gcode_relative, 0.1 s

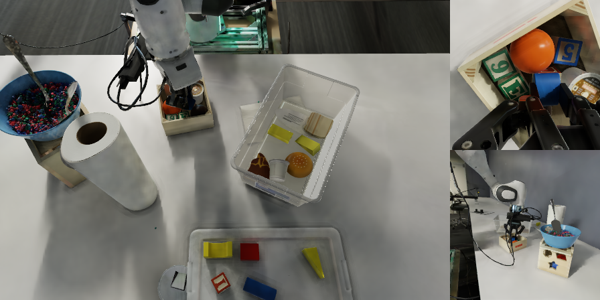R 437 -5 59, -10 3 -99, -95 29 11, 28. Camera 918 110 670, -48 -2 -88, -1 100 -1

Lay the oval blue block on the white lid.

G91 G1 X0.0 Y0.0 Z0.0 A0.0 B0.0 C0.0 S0.0
